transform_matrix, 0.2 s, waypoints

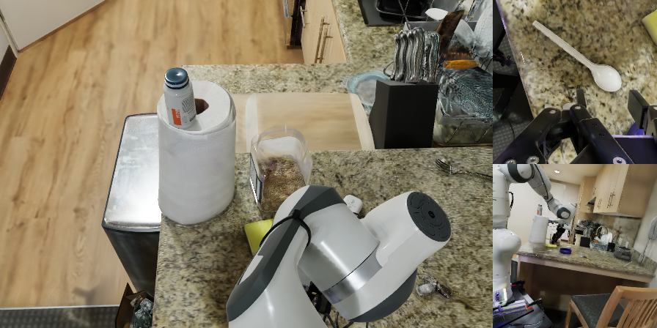R 461 139 101, -11 34 -93, 90 43 4, 48. Camera 134 7 903, 46 40 -80, 66 -75 1
matrix: -0.416 0.902 -0.114 0.461 0.838 0.429 0.337 0.139 0.353 0.045 -0.935 0.101; gripper: 0.048

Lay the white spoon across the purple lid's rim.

matrix: -0.830 0.551 -0.081 0.436 0.539 0.831 0.136 0.164 0.142 0.069 -0.987 0.105; gripper: 0.047
